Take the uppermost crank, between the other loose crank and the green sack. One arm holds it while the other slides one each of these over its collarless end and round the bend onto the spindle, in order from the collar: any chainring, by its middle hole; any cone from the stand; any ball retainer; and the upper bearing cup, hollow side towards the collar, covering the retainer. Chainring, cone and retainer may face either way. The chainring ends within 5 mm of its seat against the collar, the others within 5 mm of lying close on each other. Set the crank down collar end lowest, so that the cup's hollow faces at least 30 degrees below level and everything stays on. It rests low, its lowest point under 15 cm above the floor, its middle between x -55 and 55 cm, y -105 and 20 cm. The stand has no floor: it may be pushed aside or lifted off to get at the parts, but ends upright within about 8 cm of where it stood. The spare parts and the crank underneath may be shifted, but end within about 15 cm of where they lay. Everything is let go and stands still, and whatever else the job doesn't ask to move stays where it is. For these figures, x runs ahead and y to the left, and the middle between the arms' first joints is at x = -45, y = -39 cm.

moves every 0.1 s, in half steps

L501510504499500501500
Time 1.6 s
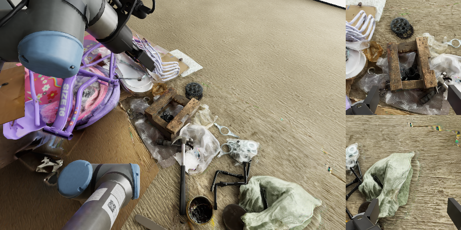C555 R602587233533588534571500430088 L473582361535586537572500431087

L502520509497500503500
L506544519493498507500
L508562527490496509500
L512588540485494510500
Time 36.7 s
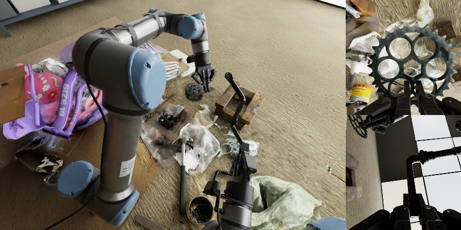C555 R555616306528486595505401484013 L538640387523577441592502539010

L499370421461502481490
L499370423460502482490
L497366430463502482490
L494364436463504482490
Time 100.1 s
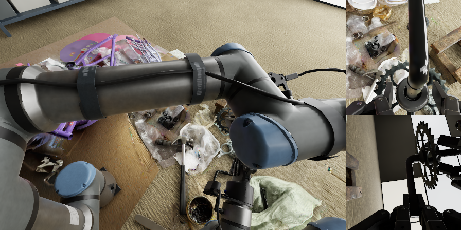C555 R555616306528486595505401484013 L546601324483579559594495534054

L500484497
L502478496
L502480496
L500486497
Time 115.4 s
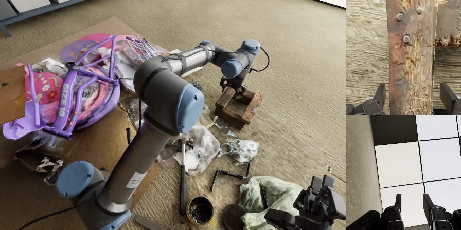C555 R599609279552486584501401484031 L578674409500600500581500441064

L499502501500498500460
L499502501500500500460
L500500500500500500460
L500500500499500501460
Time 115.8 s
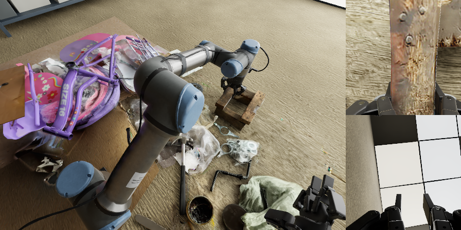C555 R599609279552486584501401484031 L578674409500600500581500441049

L500500500500500500460
hold
hold
hold
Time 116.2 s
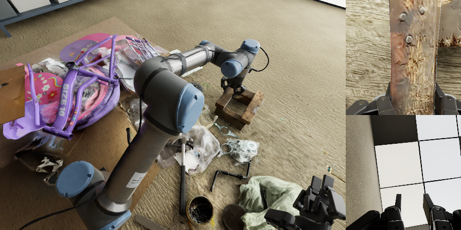C555 R599609279552486584501401484031 L578674409500600500581500441049

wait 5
L500498500
L500494500
L500484500
L500472500
L501454501
L503440503
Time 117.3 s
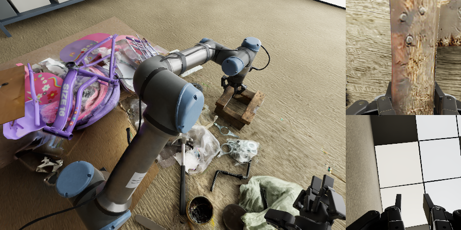C555 R599609279552486584501401484031 L578670409499600499581500441049

L503434503
L503430503
L501430501
L499430501
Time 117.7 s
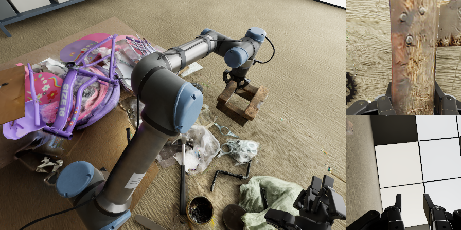C555 R599609279552486584501401484031 L578660409499600499581500441049

L483438499
L468444497
L438458491
L419468487
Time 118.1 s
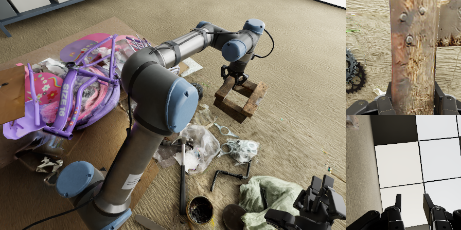C555 R599609279552486584501401484031 L570653408499600499581500441049

L395478481
L384482481
L375486477
L377488479
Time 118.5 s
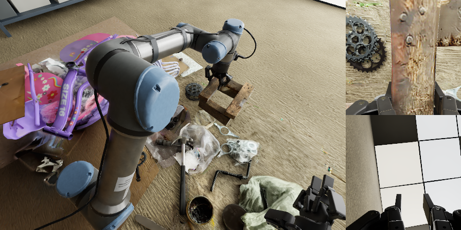C555 R599609279552486584501401484031 L548651403499600499581500441049

L377488479
L377488479
L377488479
L377490479
